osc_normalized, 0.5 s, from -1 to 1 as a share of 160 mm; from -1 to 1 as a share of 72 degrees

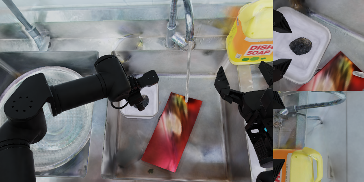R 482 -229 249, 96 14 -25, 14 -99 -1, 108. L 491 90 -94, 20 -3 -98, -88 -44 -17, 61. Camera 153 -1 868, 36 9 -93, 4 -100 -9

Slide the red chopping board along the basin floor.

[0.000, 0.000, 0.000, 0.000, 0.000, 0.000, -1.00, -0.363, -0.071, 0.051, 0.088, -0.056, -0.545, 0.26]
